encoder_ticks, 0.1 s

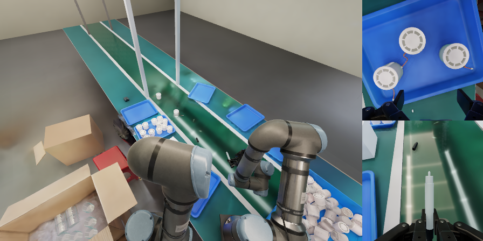R joints -98 -140 -142 41 118 -33, 446 -295 100, 50 41 -76, 56 -82 -8, 14. L joints -105 -109 -144 -15 91 -230, 312 16 123, 2 2 -100, -58 81 0, 87. Camera -45 71 1126, 65 1 -76, 3 -100 1
935,455,438,2514,3395,1670,14,857,803,407,1876,3088,-570,87

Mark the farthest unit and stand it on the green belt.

901,391,449,2634,3409,1645,0,873,779,271,2022,3071,-596,87
